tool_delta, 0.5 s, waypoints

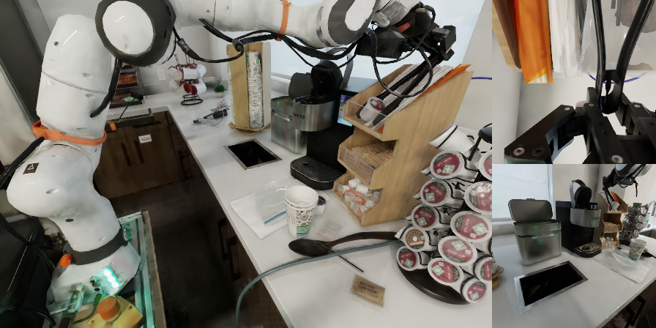R 463 67 606, 81 57 12, -14 0 99, 19. Camera 496, -3 48 87, 100 6 0

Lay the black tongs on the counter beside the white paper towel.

R422500444499500499481
